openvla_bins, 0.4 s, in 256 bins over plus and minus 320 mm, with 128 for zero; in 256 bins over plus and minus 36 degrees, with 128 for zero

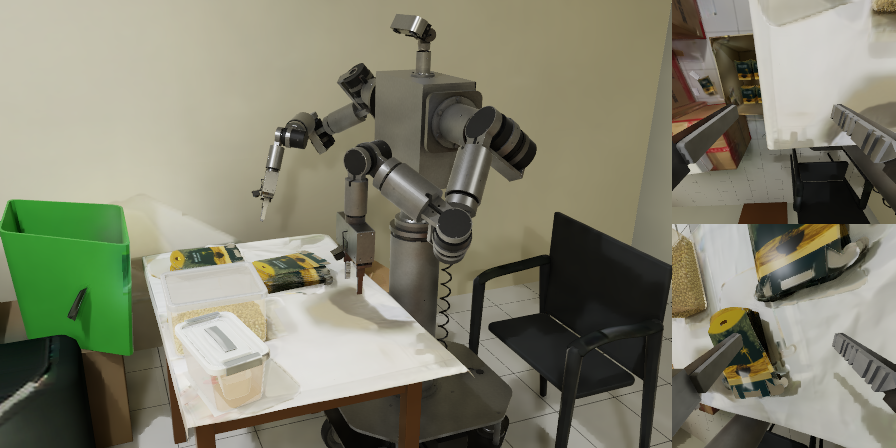R -252 -25 2263, -19 98 -10, -16 7 98, 78. L 41 134 1546, -2 94 35, -31 -33 89, 78. Camera 908, 0 -94 -34

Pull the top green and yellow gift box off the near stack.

124 140 125 96 124 139 253 128 128 128 128 128 128 254
